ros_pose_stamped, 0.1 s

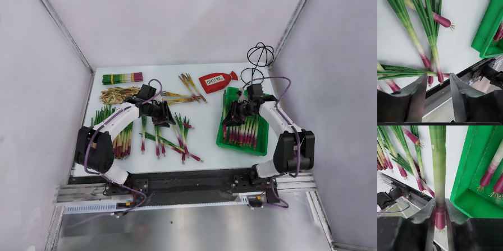R 261 -178 131, 21 60 -77, -14 -76 -64, 13. L 276 88 125, 18 -57 -80, 3 -81 59, 34. Camera -169 13 963, 45 -1 -89, -5 -100 -1
right_pose: {position: {x: 0.2610, y: -0.1776, z: 0.1312}, orientation: {x: -0.935, y: 0.103, z: -0.078, w: 0.332}}
right_gripper: {position: 0.0129}
left_pose: {position: {x: 0.2759, y: 0.0881, z: 0.1246}, orientation: {x: 0.948, y: 0.044, z: 0.079, w: 0.306}}
left_gripper: {position: 0.0339}

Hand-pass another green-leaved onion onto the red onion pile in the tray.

right_pose: {position: {x: 0.2506, y: -0.2185, z: 0.1306}, orientation: {x: -0.961, y: 0.106, z: -0.084, w: 0.241}}
right_gripper: {position: 0.0108}
left_pose: {position: {x: 0.2623, y: 0.1288, z: 0.1271}, orientation: {x: 0.970, y: 0.039, z: 0.086, w: 0.224}}
left_gripper: {position: 0.0337}
